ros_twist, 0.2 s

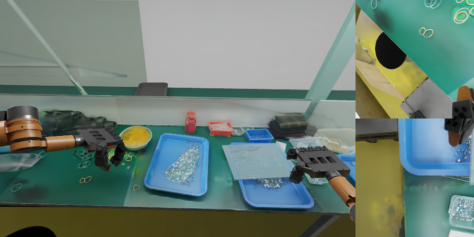R 584 -561 877, -1 1 -100, -74 68 2, 111, tips -94 -59 160, -148 -175 145, -125 -197 143, -38 -91 42, -19 -109 34. L 580 299 935, -40 4 -92, 91 -8 -40, 48, tips -96 74 149, -101 123 152, -77 141 150, -38 91 41, -19 109 34. Base. Camera 93 2 1553, 81 0 -59, 0 -100 0

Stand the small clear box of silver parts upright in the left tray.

right_twist: {linear: {x: -0.007, y: -0.276, z: -0.024}, angular: {x: 0.04, y: 0.12, z: 0.13}}
right_gripper: {position: 0.110}
right_thumb: {thumb_x: 0.000, thumb_y: 0.000, thumb_z: 0.000}
right_index: {index_x: 0.000, index_y: 0.000, index_z: 0.000}
right_middle: {middle_x: 0.000, middle_y: 0.000, middle_z: 0.000}
right_ring: {ring_x: 0.000, ring_y: 0.000, ring_z: 0.000}
right_little: {little_x: 0.000, little_y: 0.000, little_z: 0.000}
left_twist: {linear: {x: 0.000, y: 0.000, z: 0.000}, angular: {x: 0.00, y: 0.00, z: 0.00}}
left_gripper: {position: 0.048}
left_thumb: {thumb_x: 0.000, thumb_y: 0.000, thumb_z: 0.000}
left_index: {index_x: 0.000, index_y: 0.000, index_z: 0.000}
left_middle: {middle_x: 0.000, middle_y: 0.000, middle_z: 0.000}
left_ring: {ring_x: 0.000, ring_y: 0.000, ring_z: 0.000}
left_little: {little_x: 0.000, little_y: 0.000, little_z: 0.000}
cmd_vel: {linear: {x: 0.000, y: 0.000}, angular: {z: 0.00}}
